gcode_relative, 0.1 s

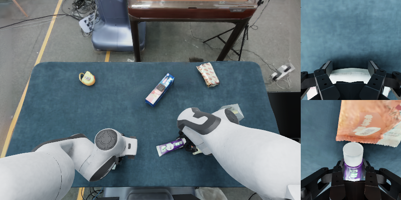R 358 -197 23, -13 40 -91, -96 -29 1, 31. L 330 101 17, 0 1 -100, -100 9 0, 70. Camera 240 -35 874, 39 -2 -92, -3 -100 0

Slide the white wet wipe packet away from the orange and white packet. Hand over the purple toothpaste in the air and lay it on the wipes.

T1 G91 G1 X2.5 Y6.5 Z13.5 A-0.2 B0.0 C0.0 S0.0
T2 G91 G1 X2.5 Y12.3 Z0.2 A-0.1 B0.0 C-2.4 S70.0
